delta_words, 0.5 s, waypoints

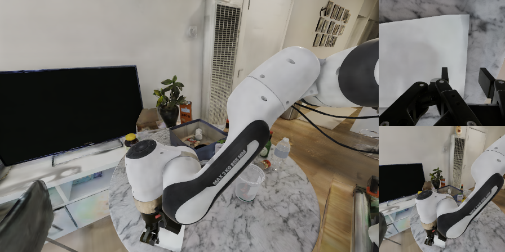R -99 544 279, 3 100 1, -27 1 -96, 44. Camera 606, 0 46 89, 100 0 0

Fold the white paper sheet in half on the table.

R left 8 down 44 near 3 cw 2 tipleft 1 open 1
